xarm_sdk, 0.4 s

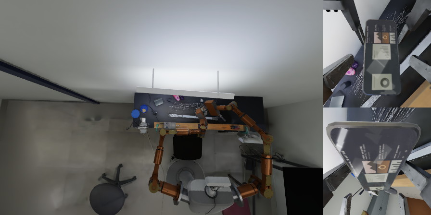R 672 -67 142, 10 50 -86, -72 -56 -41, 77. L 630 -32 174, 59 -20 -78, -73 -55 -41, 84. Camera 456 387 1507, 15 -1 -99, 3 -100 2
right.set_servo_cartesian([672.1, -67.1, 141.5, -154.7, 17.8, -43.8])
right.set_gripper_position(776)
left.set_servo_cartesian([630.5, -31.9, 173.6, -152.3, -28.5, -66.7])
left.set_gripper_position(850)

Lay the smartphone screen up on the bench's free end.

right.set_servo_cartesian([690.7, -119.7, 135.4, -155.7, 18.5, -44.4])
right.set_gripper_position(631)
left.set_servo_cartesian([633.6, -22.7, 189.6, -152.3, -28.2, -66.6])
